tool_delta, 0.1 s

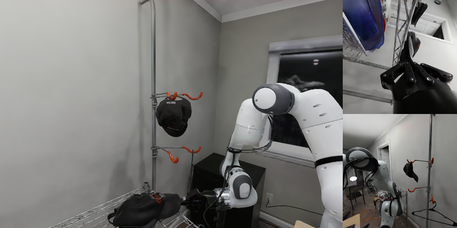R 48 513 674, -100 5 -8, -3 -97 -25, 9. Camera 537, 0 16 99, 100 -2 0

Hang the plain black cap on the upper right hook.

R499501500499500500491
